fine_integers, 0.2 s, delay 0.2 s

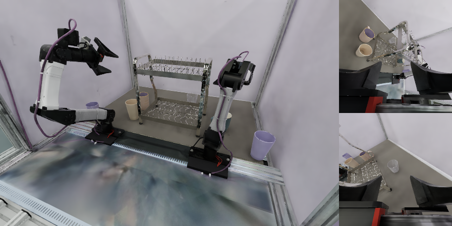R 483 -280 229, 50 86 -13, 82 -51 -24, 92. L 68 241 405, 94 -25 -25, 6 -59 80, 92. Camera -578 -304 584, 81 29 -51, 34 -94 0
48278,-28038,22856,-17561,-7448,-13343,9200,6838,24110,40482,19065,7202,12925,9154

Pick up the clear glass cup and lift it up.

50938,-25458,18230,-16249,-9376,-13622,9200,6838,24110,40492,19062,7199,12929,9154
